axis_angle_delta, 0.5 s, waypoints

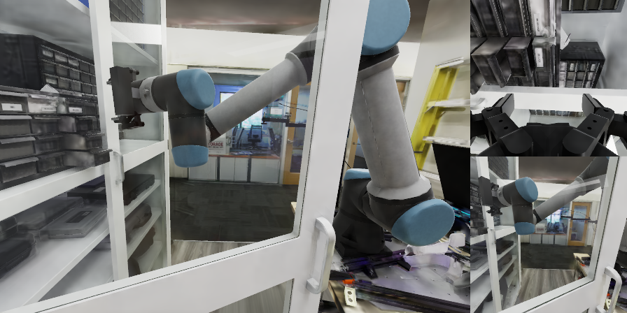R 730 66 190, 90 -43 -9, 8 -4 100, 85. Camera 383 581 166, 3 -98 -20, -100 -5 5

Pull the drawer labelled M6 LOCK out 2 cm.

position: -0.5 -0.4 0.0; rotation: -0.86 -0.27 0.43 0.1; gripper: 8.5
